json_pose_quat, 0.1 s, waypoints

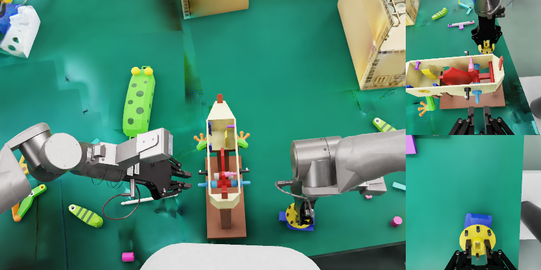R 334 -165 44, 0 0 -100, -100 0 0, 19. L 368 64 174, 4 -76 -65, -100 2 -8, 15. Camera 7 -6 1010, 48 3 -88, -4 -100 -6
{"right": {"position": [0.334, -0.165, 0.044], "rotation": [0.000, -0.706, 0.708, 0.003], "gripper": 0.019}, "left": {"position": [0.368, 0.064, 0.174], "rotation": [0.270, 0.623, -0.662, 0.318], "gripper": 0.015}}

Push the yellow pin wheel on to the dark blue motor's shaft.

{"right": {"position": [0.334, -0.165, 0.038], "rotation": [0.002, -0.706, 0.708, 0.008], "gripper": 0.006}, "left": {"rotation": [0.274, 0.625, -0.660, 0.316]}}
